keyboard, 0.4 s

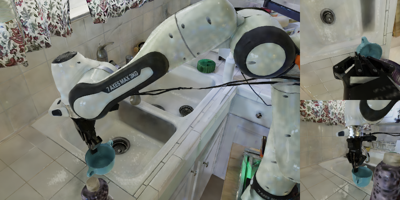R -193 652 544, 8 99 -7, 68 -11 -73, 5. Camera 733, 0 62 78, 100 0 0

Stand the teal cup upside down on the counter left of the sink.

> a19 f2 s42 q9 x5
